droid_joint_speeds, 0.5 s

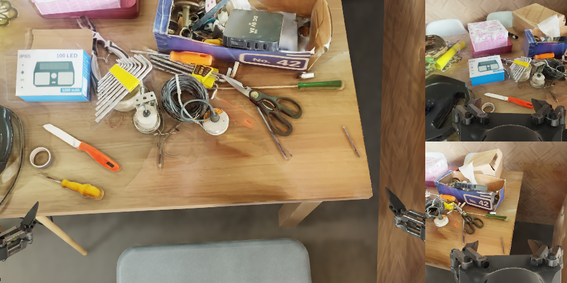R joints 43 -61 -106 138 42 -20 -17, 294 -334 214, 78 22 -59, 26 -96 -1, 89. L joints 117 -68 -73 -136 -25 34 32, 296 337 221, 78 -22 -59, -27 -96 0, 89. Camera 116 11 1077, 29 -1 -96, -5 -100 0

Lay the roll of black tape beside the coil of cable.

[0.00, 0.00, 0.00, 0.00, 0.00, 0.00, 0.00, 0.00, -0.17, 0.06, 0.35, 0.18, 0.05, 0.00, -0.34, 0.12]
